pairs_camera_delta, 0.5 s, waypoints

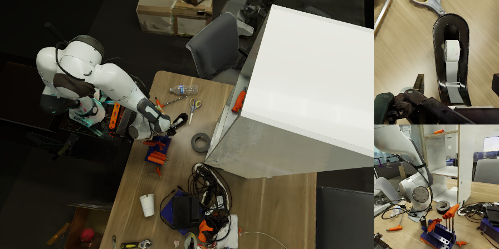R -96 -4 1231, 49 -13 86, 62 74 -24, 82. Camera 1271, 0 -30 -95

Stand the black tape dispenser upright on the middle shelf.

position x=+41 y=-9 z=+70 rotation rx=+0.6 ry=-0.3 rz=-1.0
